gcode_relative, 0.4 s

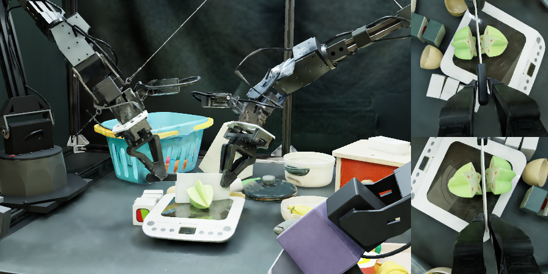R 5 72 66, -43 42 -80, 84 52 -17, 2. L -56 175 92, 16 -53 -83, -84 -52 17, 11. Camera -879 -115 334, 95 24 -20, 24 -97 0

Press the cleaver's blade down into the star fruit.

T1 G91 G1 X-1.0 Y0.1 Z-1.4 A-0.1 B0.2 C-0.2 S21.8
T2 G91 G1 X0.4 Y-0.2 Z0.0 A0.0 B0.0 C0.0 S0.0
